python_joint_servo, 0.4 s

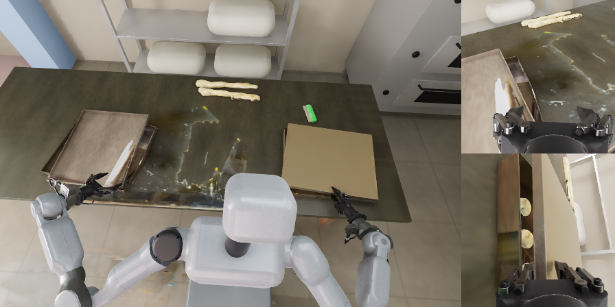R joints 47 -55 -88 117 -15 36 -24, 328 -460 89, 86 29 -42, 45 -5 89, 35. L joints 126 -37 -112 -95 -38 22 74, 296 567 165, 70 -40 -59, -51 -86 -3, 89. Camera -137 20 1231, 49 2 -87, 6 -100 1
right.servo_j([0.819, -0.968, -1.529, 2.044, -0.259, 0.636, -0.412])
right.gripper.move(0.035)
left.servo_j([2.204, -0.650, -1.963, -1.657, -0.665, 0.387, 1.297])
left.gripper.move(0.089)

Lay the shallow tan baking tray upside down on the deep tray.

right.servo_j([0.721, -0.918, -1.478, 2.018, -0.193, 0.644, -0.428])
right.gripper.move(0.034)
